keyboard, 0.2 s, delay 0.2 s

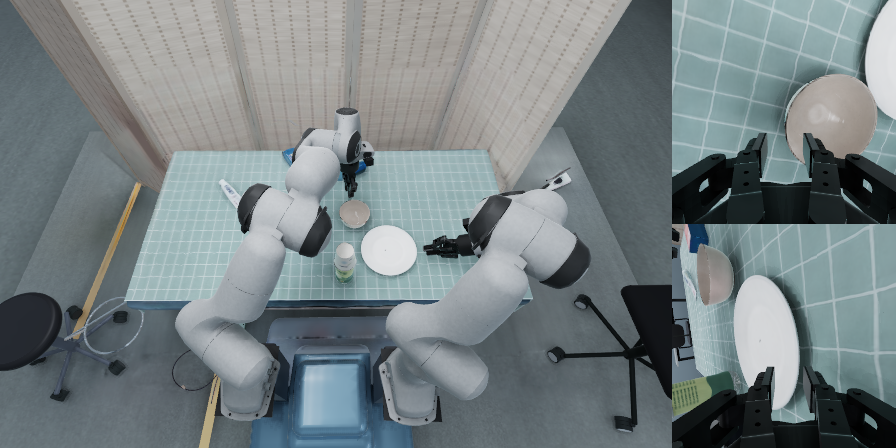R 341 1130 556, -81 57 13, 56 82 -9, 26. L 54 1080 783, 6 98 -21, 27 -22 -94, 32. Camera 1188, 0 86 51, 100 0 0

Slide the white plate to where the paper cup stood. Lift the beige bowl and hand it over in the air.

R> a14 f15 w3 L> d1 s1
